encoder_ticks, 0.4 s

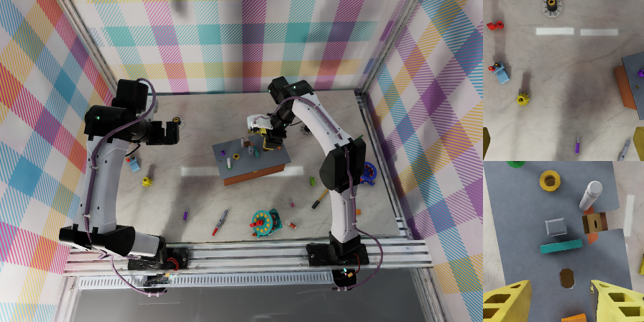R joints 24 121 121 -83 -23 -70, 367 -70 175, -6 40 -91, 100 10 -2, 42. L joints -10 81 107 -87 -5 -8, 289 269 328, 48 0 -88, 0 -100 -1, 100. Camera -162 21 959, 49 -1 -87, -2 -100 -1
2324,3428,3426,1109,1786,1256,42,1935,2968,3268,1054,1993,1954,100

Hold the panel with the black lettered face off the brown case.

2335,3459,3430,1126,1722,1184,41,1935,2968,3268,1054,1993,1954,100
